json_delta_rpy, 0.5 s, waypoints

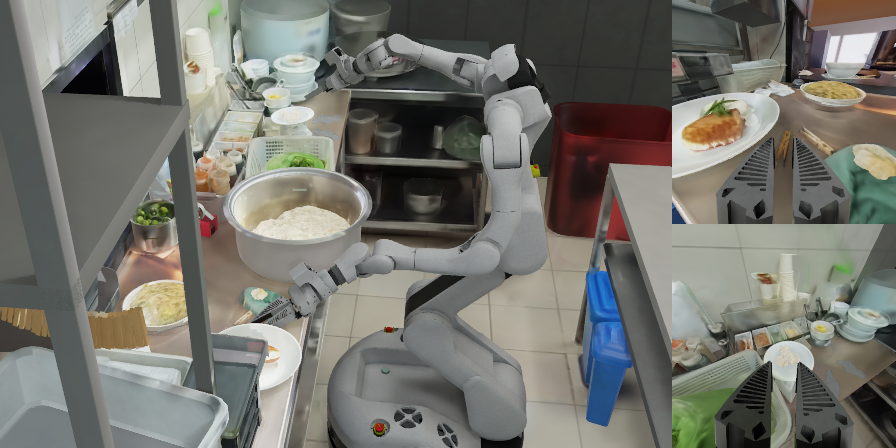R 470 -593 275, 71 -35 -61, -45 -89 0, 43. L 482 393 22, 79 44 -42, 48 -87 0, 32. Base. Camera 64 2137 1491, 10 -84 -54, -99 -12 0

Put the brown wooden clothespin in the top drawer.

{"right": {"position": {"x": 0.0, "y": 0.0, "z": -0.1}, "rotation": {"roll": 0.1, "pitch": 0.0, "yaw": 0.0}, "grip": 0.37}, "left": {"position": {"x": -0.8, "y": 2.3, "z": -5.5}, "rotation": {"roll": 0.0, "pitch": 0.0, "yaw": 0.1}, "grip": 0.28}}
